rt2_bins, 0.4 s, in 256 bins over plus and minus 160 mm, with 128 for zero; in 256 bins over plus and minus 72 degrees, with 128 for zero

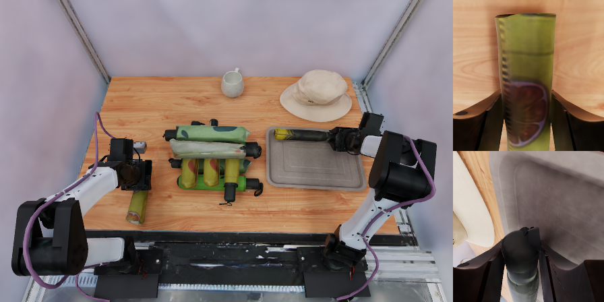R 433 -405 25, 65 -6 -76, -76 7 -65, 34. L 246 302 22, 39 -2 -92, -2 -100 1, 45. Camera -110 -2 859, 51 1 -86, -1 -100 -2

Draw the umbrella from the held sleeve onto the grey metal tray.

0 109 133 133 130 133 132 113 115 128 141 128 135 128 81
